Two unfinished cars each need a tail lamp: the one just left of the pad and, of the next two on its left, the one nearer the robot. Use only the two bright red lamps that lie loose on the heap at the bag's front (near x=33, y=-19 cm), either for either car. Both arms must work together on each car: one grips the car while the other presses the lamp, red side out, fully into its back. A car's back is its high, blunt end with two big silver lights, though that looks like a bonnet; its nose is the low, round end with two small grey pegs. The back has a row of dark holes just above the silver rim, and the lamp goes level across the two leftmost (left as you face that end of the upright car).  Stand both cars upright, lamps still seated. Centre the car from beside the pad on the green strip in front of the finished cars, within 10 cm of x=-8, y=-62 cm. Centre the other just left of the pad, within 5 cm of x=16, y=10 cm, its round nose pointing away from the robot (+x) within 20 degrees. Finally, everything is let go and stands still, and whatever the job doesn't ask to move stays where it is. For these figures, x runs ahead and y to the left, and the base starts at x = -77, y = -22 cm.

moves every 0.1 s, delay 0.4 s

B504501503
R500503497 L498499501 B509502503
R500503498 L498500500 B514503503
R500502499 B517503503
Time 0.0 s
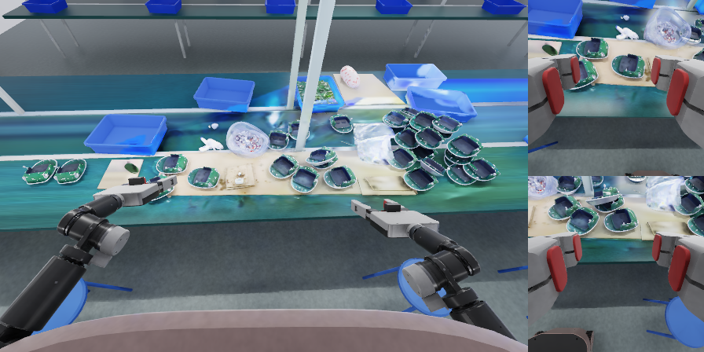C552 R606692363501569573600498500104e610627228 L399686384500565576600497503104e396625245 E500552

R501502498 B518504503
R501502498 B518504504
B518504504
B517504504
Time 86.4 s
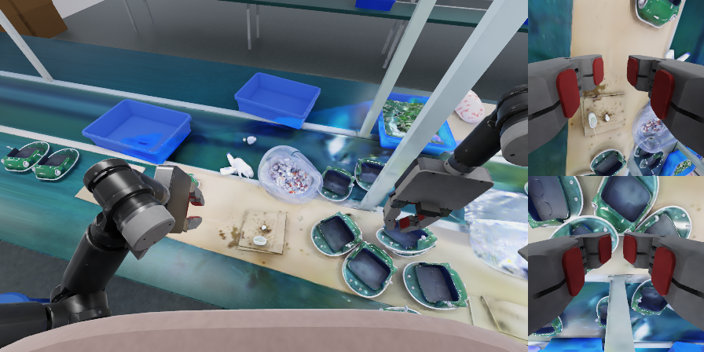C552 R593654324499600500403500524020e629580287 L442660338503593538511462592040e417610267 E500552

B510516521
B510515521
B510515520
B510515520
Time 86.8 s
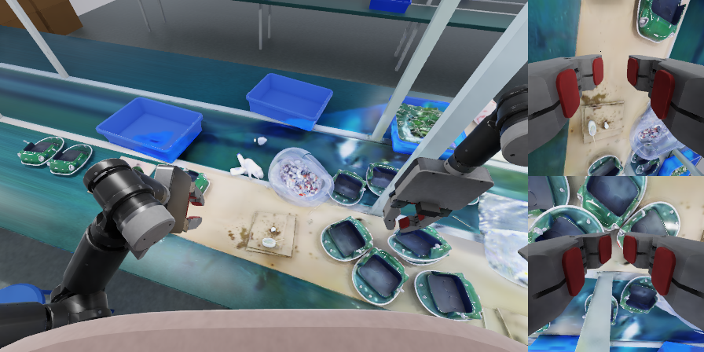C552 R595654327499600500403500524020e632580290 L445661341503593538510462592040e420610269 E500552

B510515521
B511515521
B511515521
B511515521
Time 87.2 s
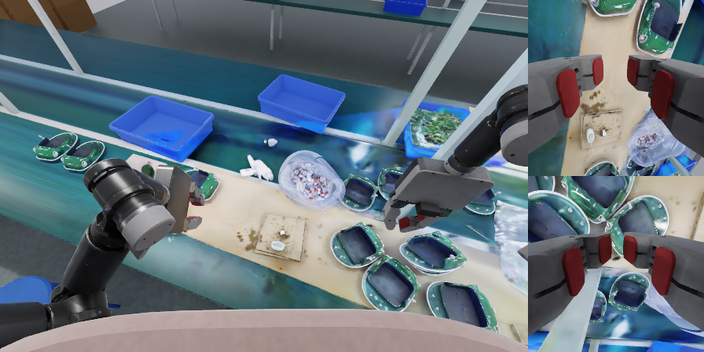C552 R602654323499600500403500524020e638580286 L451660337503593538510462592039e426610265 E500552

B511515521
B510516521
B510515521
B510515520
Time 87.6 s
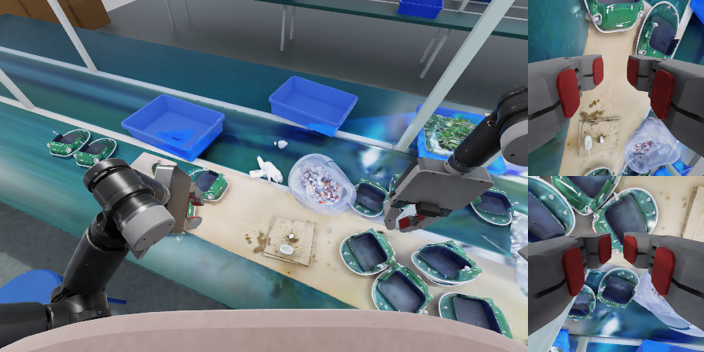C553 R597655323499600500403500524020e633581286 L447662337503593538510462592038e421611265 E500552

B510515520
B511515521
B511515521
B511515521
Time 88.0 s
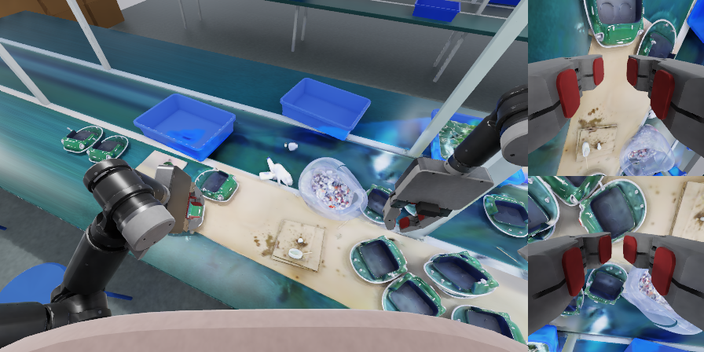C552 R596652323499600500403500523020e633578286 L446659336503593538510462592038e421608264 E500552

B510516521
B510515521
B510515521
B510515521
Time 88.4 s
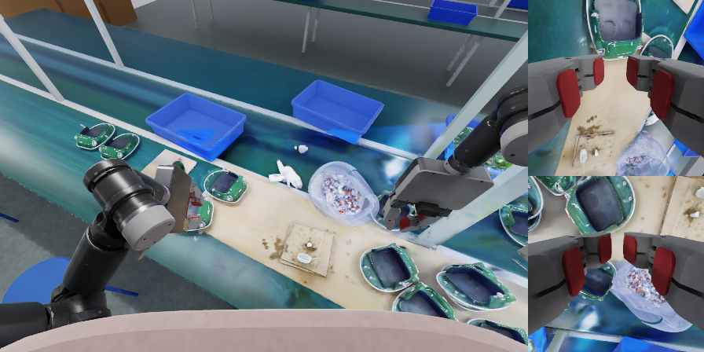C552 R593653326499600500403500523020e629579289 L442659339502593538510462592039e417609267 E500552

B511515521
B508511515
B506507510
B503503505
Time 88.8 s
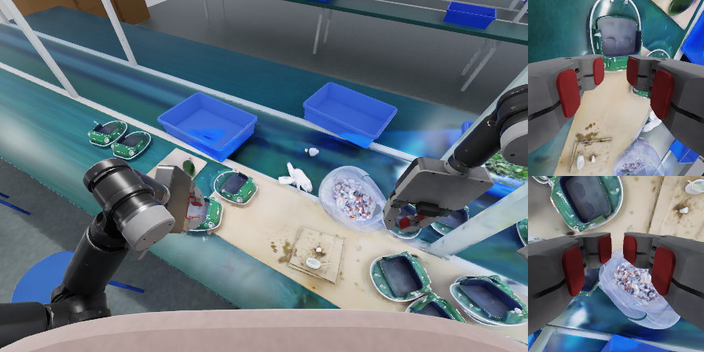C552 R597653325499600500403500524020e634579287 L447660339503593538511462592040e421609267 E500552

hold
hold
hold
hold
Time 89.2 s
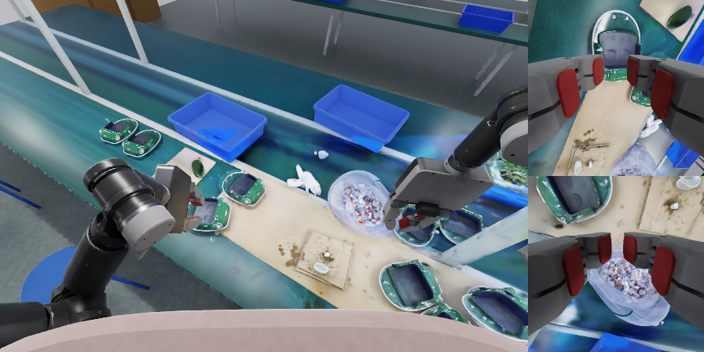C552 R602652322499600500403500525020e638578284 L452658338503593538511462592040e426608266 E500552

hold
hold
hold
hold
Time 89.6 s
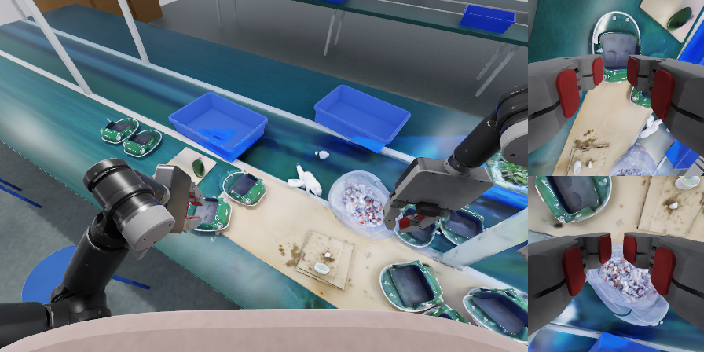C552 R602652322499600500403500525020e638578284 L452658338503593538512462592039e426608266 E500552

hold
hold
hold
hold
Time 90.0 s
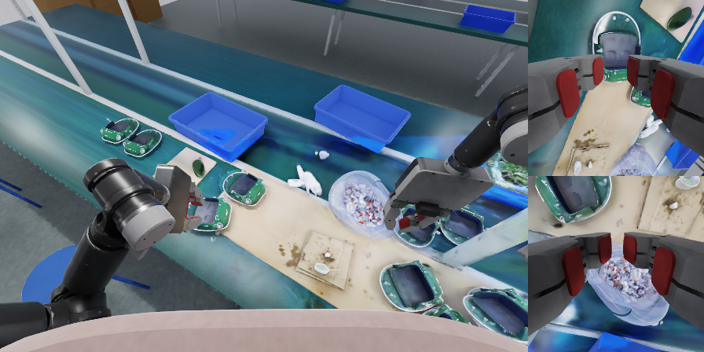C552 R602652322499600500403500525020e638578284 L452658338503593538512462592038e426608266 E500552

hold
L501510503e493503499
L503534508500502500500e478511494
L502552505e467515490
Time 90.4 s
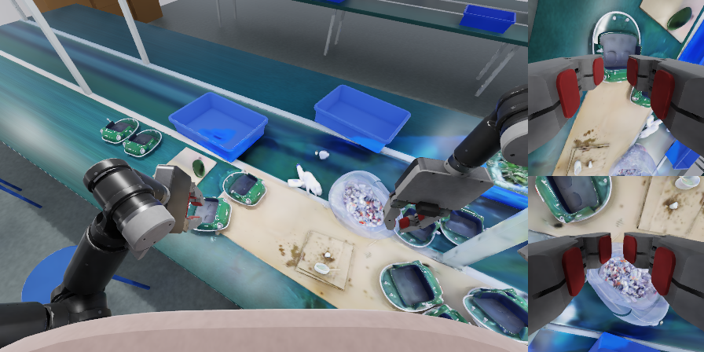C552 R602652322499600500403500525020e638578284 L452658338503593538512462592038e425608266 E500552

L499545499499502500500e472512490
L497520497e488505495
L498504499
hold
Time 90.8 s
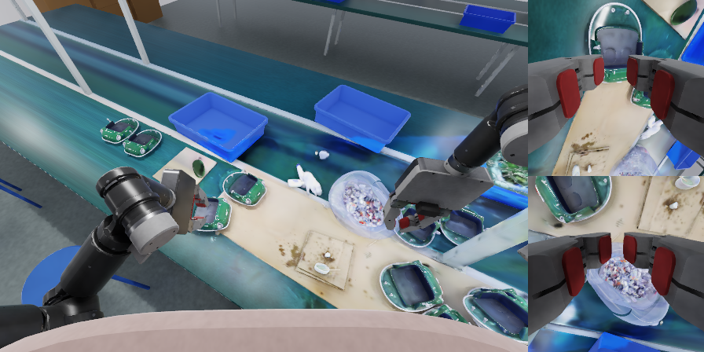C552 R602652322499600500403500525020e638578284 L454670340505592538512461591040e420611265 E500552

hold
hold
hold
hold
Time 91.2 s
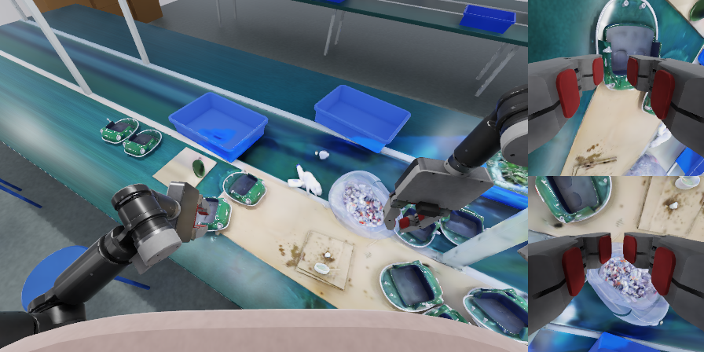C552 R602652322499600500403500525020e638578284 L454676339505593537514463592039e415613263 E500552

hold
hold
hold
hold
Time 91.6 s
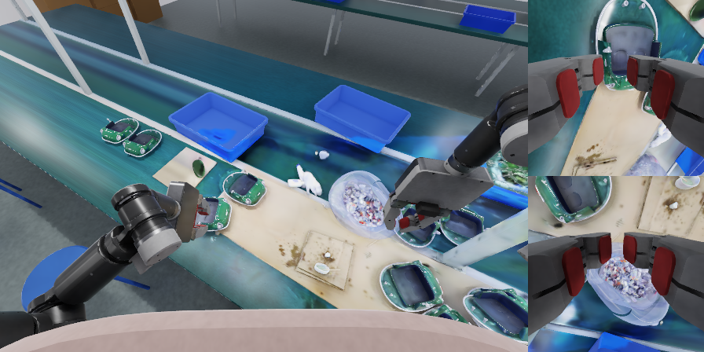C552 R602652322499600500403500525020e638578284 L454676339505593537514463592038e415613263 E500552

hold
hold
hold
hold
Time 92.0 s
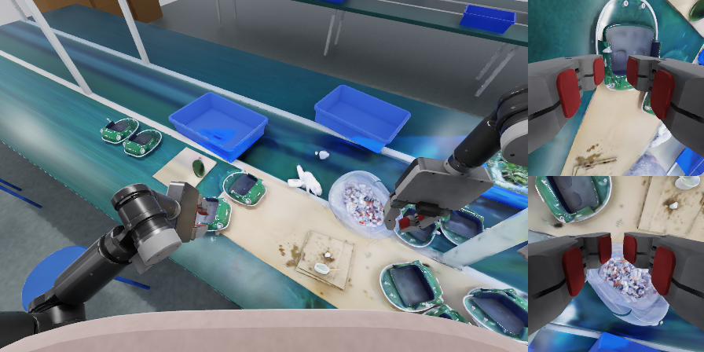C552 R602652322499600500403500525020e638578284 L454676339505593537514463592040e415613263 E500552

hold
hold
hold
hold
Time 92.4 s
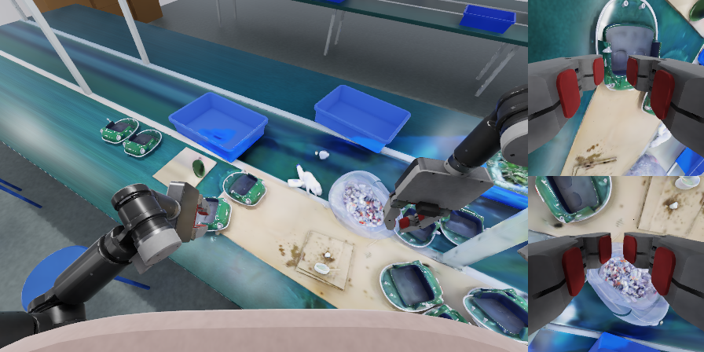C552 R602652322499600500403500525020e638578284 L454676339505593537514463592040e415613263 E500552

hold
hold
hold
hold
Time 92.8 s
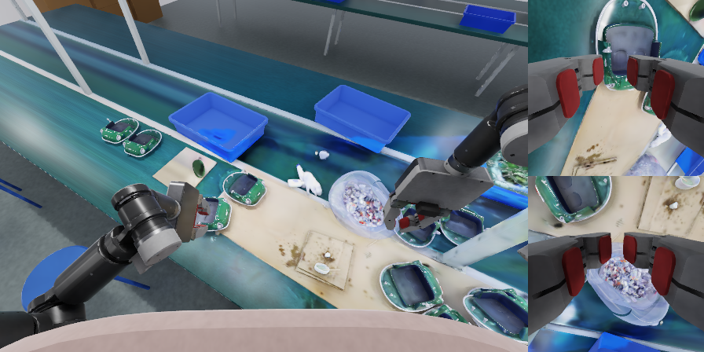C552 R602652322499600500403500525020e638578284 L453676339505593537514463592040e415613263 E500552

hold
hold
hold
hold
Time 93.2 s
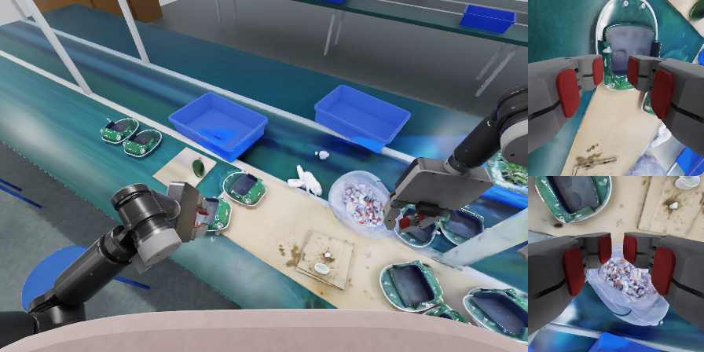C552 R602652322499600500403500525020e638578284 L453676339505593537514463592040e415613263 E500552

hold
hold
hold
hold
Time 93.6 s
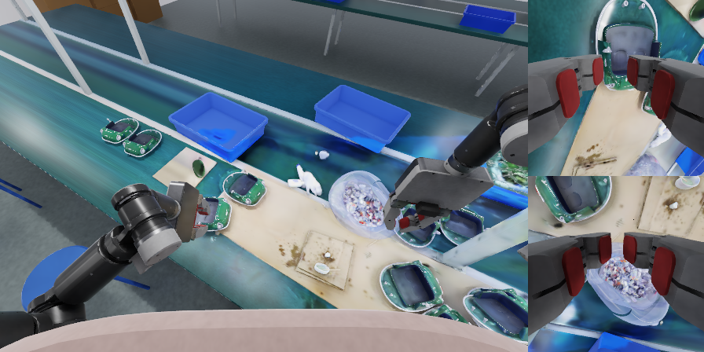C552 R602652322499600500403500525020e638578284 L453676339505593537514463592039e415613263 E500552

hold
hold
hold
hold
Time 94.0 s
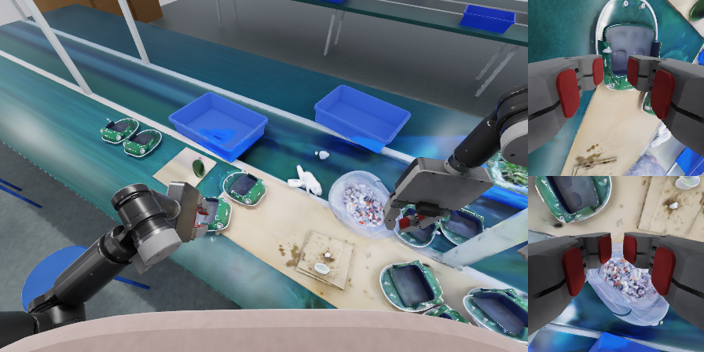C552 R602652322499600500403500525020e638578284 L453676339505593537514463592038e415613263 E500552

hold
hold
hold
hold
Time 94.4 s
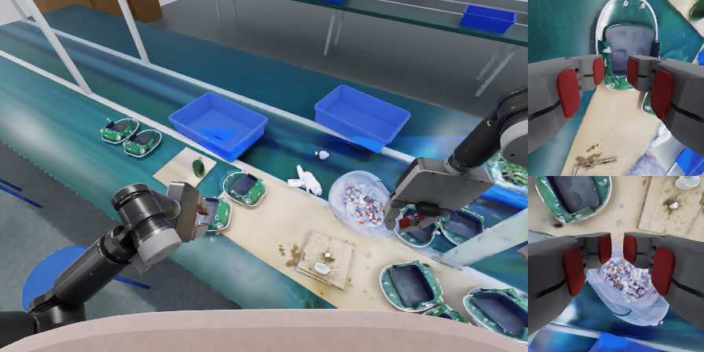C552 R602652322499600500403500525020e638578284 L453676339505593537514463592039e415613263 E500552

hold
hold
hold
hold
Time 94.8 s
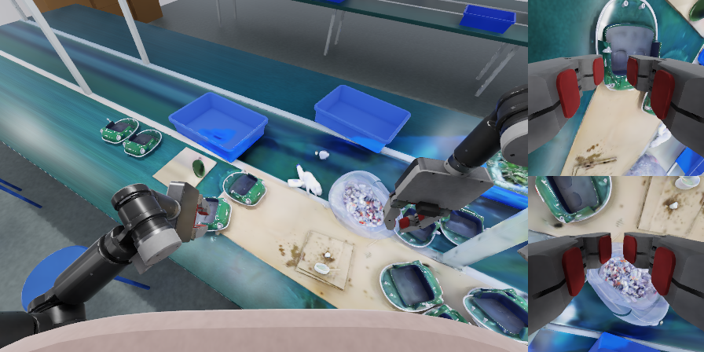C552 R602652322499600500403500525020e638578284 L453676339505593537514463592040e415613263 E500552

hold
hold
hold
hold
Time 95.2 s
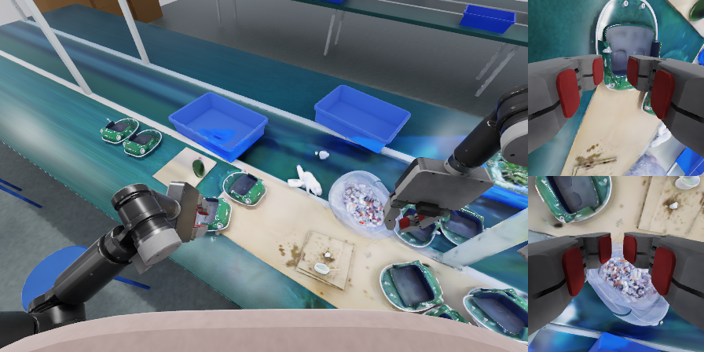C552 R602652322499600500403500525020e638578284 L453676339505593537514463592038e415613263 E500552

hold
hold
hold
R501500500500500500519 L500503501500499500500
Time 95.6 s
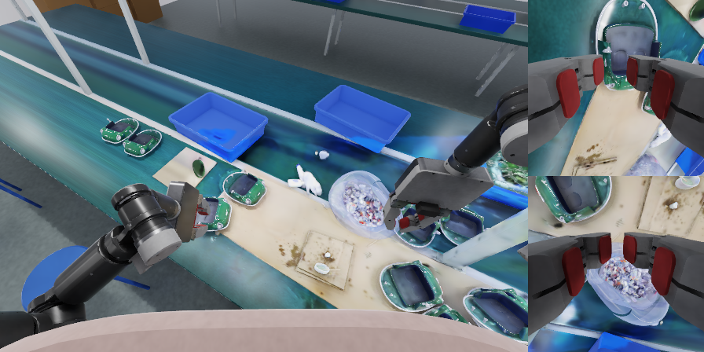C552 R602652322499600500403500525020e638578284 L453676339505593537514463592038e415613263 E500552

R501500500500500500519 L501505502
R500500500500500500505 L500504501500499501500
L500504501e508502494
L500505501500498500500e508502493
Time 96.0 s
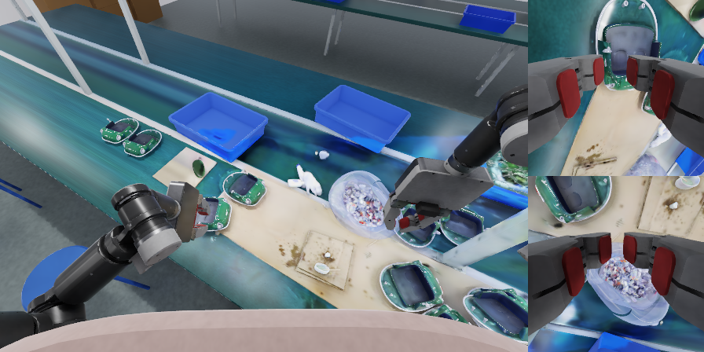C552 R602652322500600500403500525033e638578284 L454676340505593537514462592040e415613262 E500552

L500505500
L500503500
L500503500
L500503500
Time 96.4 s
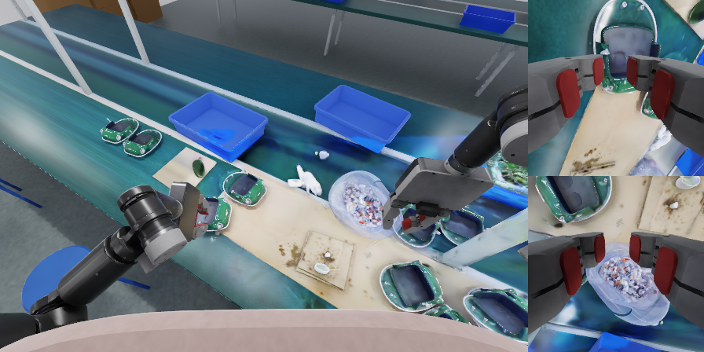C552 R602652322500600500403500525039e638578284 L453679340503593537513462592040e416613262 E500552

L499503500
L499502500
L499502500
L499502500e504501495
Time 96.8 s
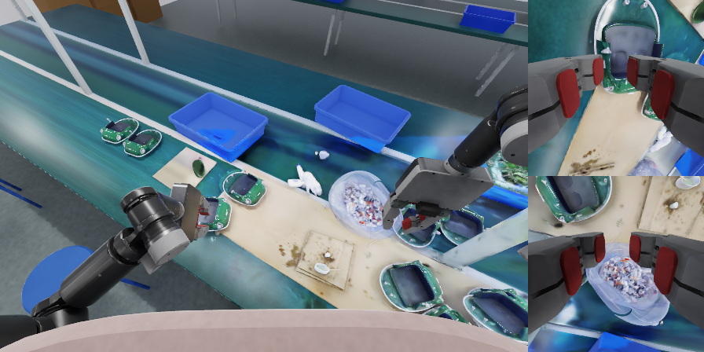C552 R602652322500600500403500525039e638578284 L454680340504593537512462592040e417614261 E500552

L499502500e504501495
L501502499
L500503499
L500503500
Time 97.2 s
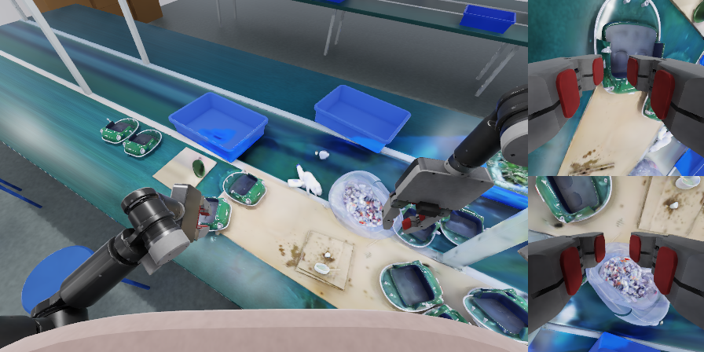C552 R602652322500600500403500525039e638578284 L453681341503593538512462592039e417614260 E500552

L500502500
L500502500
L500503500
L500502500
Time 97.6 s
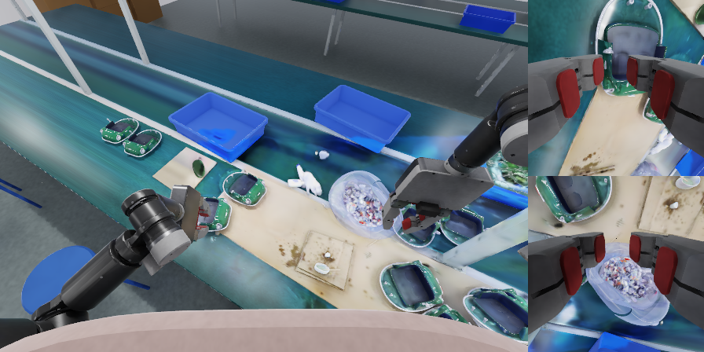C552 R602652322500600500403500525039e638578284 L453682341504593537512462592038e417614259 E500552

hold
hold
hold
hold
